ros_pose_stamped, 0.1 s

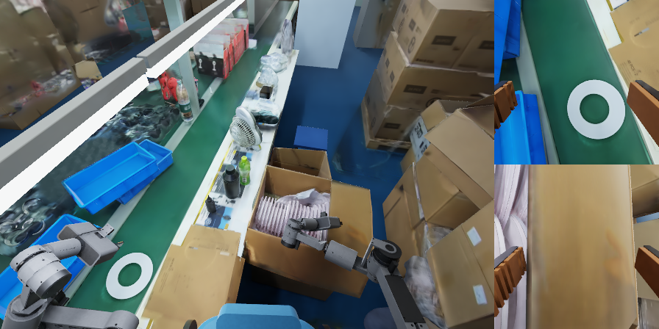R 517 -358 87, 34 -72 -60, -21 -68 70, 68. L 305 494 349, 57 -1 -82, -49 -81 -34, 68. Camera -43 10 1081, 69 4 -72, 3 -100 -2
right_pose: {position: {x: 0.5172, y: -0.3576, z: 0.0874}, orientation: {x: 0.895, y: -0.028, z: 0.200, w: 0.398}}
right_gripper: {position: 0.0680}
left_pose: {position: {x: 0.3046, y: 0.4935, z: 0.3490}, orientation: {x: -0.906, y: 0.298, z: -0.285, w: 0.091}}
left_gripper: {position: 0.0680}

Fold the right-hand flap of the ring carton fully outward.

right_pose: {position: {x: 0.5144, y: -0.3710, z: 0.0889}, orientation: {x: 0.894, y: -0.031, z: 0.199, w: 0.399}}
left_pose: {position: {x: 0.3046, y: 0.4935, z: 0.3490}, orientation: {x: -0.906, y: 0.299, z: -0.285, w: 0.090}}
